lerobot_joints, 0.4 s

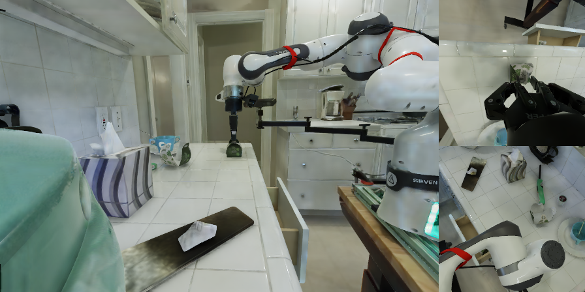R joints -105 61 83 -105 -50 102 -11, 467 -349 288, -1 23 -97, -4 97 23, 36. Camera 428 550 450, 11 -97 -21, -99 -11 -2
{"j1.pos": -105.0, "j2.pos": 60.5, "j3.pos": 82.7, "j4.pos": -105.2, "j5.pos": -49.8, "j6.pos": 102.4, "j7.pos": -10.7, "grip.pos": 41}

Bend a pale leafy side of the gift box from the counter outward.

{"j1.pos": -105.3, "j2.pos": 59.7, "j3.pos": 84.6, "j4.pos": -103.3, "j5.pos": -48.5, "j6.pos": 100.0, "j7.pos": -11.5, "grip.pos": 61}
